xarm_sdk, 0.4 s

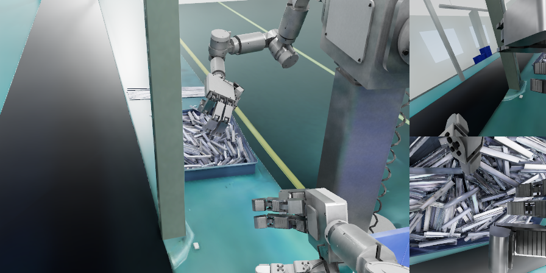R 378 -248 83, 22 0 -97, -49 -87 -11, 66, tips -58 -53 144, -82 -139 145, -47 -137 136, -5 -90 64. L 368 430 209, 94 1 -33, 1 -100 1, 128, tips -61 48 147, -94 190 126, -73 218 119, -11 105 32. Camera 510 944 710, -7 -87 -49, -100 8 0
right.set_servo_cartesian([378.3, -247.5, 82.8, -173.7, -11.2, -30.7])
right.set_gripper_position(453)
right.move_thumb(-58.0, -52.8, 144.4)
right.move_index(-82.2, -138.6, 145.4)
right.move_middle(-47.1, -137.0, 136.5)
right.move_ring(-5.5, -89.8, 64.1)
left.set_servo_cartesian([367.8, 430.3, 208.5, 179.1, -70.8, 1.3])
left.set_gripper_position(844)
left.move_thumb(-61.4, 47.5, 146.5)
left.move_index(-93.8, 190.5, 126.4)
left.move_middle(-73.4, 218.3, 119.4)
left.move_ring(-11.1, 104.7, 32.2)

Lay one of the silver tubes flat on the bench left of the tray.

right.set_servo_cartesian([377.7, -248.3, 95.2, -173.9, -11.6, -30.6])
right.set_gripper_position(442)
right.move_thumb(-58.3, -52.0, 144.9)
right.move_ring(-5.5, -89.7, 63.8)
left.set_servo_cartesian([367.8, 430.1, 208.3, 179.1, -70.7, 1.3])
left.set_gripper_position(845)
left.move_thumb(-61.5, 47.1, 146.6)
left.move_middle(-73.6, 218.7, 119.2)
